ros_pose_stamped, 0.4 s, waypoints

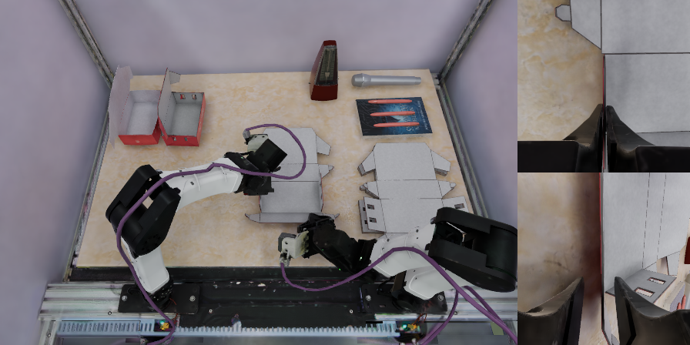R 198 -89 32, 66 51 -55, 65 -1 76, 29. L 295 51 54, 50 -5 -86, -1 -100 6, 2. Camera -165 19 969, 49 3 -87, 0 -100 -4
right_pose: {position: {x: 0.1981, y: -0.0891, z: 0.0315}, orientation: {x: 0.545, y: 0.692, z: 0.458, w: 0.116}}
right_gripper: {position: 0.0290}
left_pose: {position: {x: 0.2945, y: 0.0508, z: 0.0544}, orientation: {x: 0.965, y: 0.004, z: 0.260, w: 0.029}}
left_gripper: {position: 0.0021}

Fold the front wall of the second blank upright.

right_pose: {position: {x: 0.2014, y: -0.0841, z: 0.0325}, orientation: {x: 0.532, y: 0.700, z: 0.463, w: 0.108}}
right_gripper: {position: 0.0300}
left_pose: {position: {x: 0.2948, y: 0.0506, z: 0.0546}, orientation: {x: 0.966, y: 0.003, z: 0.257, w: 0.023}}
left_gripper: {position: 0.0000}
